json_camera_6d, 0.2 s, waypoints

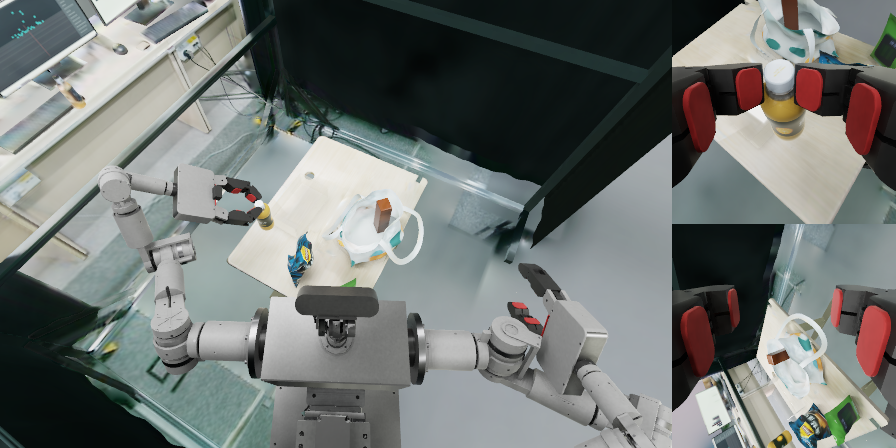R 522 180 958, 6 -38 92, -5 92 39, 106. L -275 -61 1222, 74 15 65, 12 93 -35, 10. Camera 1346, -1 -47 -88
{"right": {"position": [0.522, 0.180, 0.958], "rotation": [0.997, 0.065, -0.033, -0.047, 0.921, 0.387], "gripper": 0.106}, "left": {"position": [-0.275, -0.061, 1.222], "rotation": [0.657, -0.341, -0.673, 0.120, 0.928, -0.353], "gripper": 0.010}}

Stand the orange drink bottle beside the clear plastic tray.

{"right": {"position": [0.522, 0.180, 0.958], "rotation": [0.997, 0.065, -0.033, -0.047, 0.921, 0.386], "gripper": 0.106}, "left": {"position": [-0.275, -0.025, 1.285], "rotation": [0.658, -0.344, -0.670, 0.123, 0.927, -0.355], "gripper": 0.001}}
